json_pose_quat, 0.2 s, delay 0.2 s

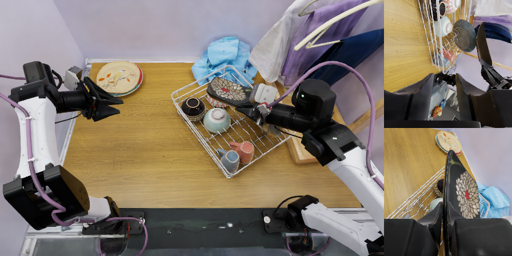R 260 -96 316, 47 85 -24, 83 -34 45, 7. L 300 267 276, 51 -69 -52, 27 -45 85, 36. Camera -111 42 853, 49 -1 -87, -1 -100 0
{"right": {"position": [0.260, -0.096, 0.316], "rotation": [0.178, -0.564, -0.547, -0.592], "gripper": 0.007}, "left": {"position": [0.300, 0.267, 0.276], "rotation": [0.460, 0.835, 0.253, 0.164], "gripper": 0.036}}

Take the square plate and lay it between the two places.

{"right": {"position": [0.258, -0.039, 0.308], "rotation": [0.169, -0.429, -0.635, -0.620], "gripper": 0.000}, "left": {"position": [0.256, 0.244, 0.290], "rotation": [0.494, 0.842, 0.189, 0.105], "gripper": 0.037}}
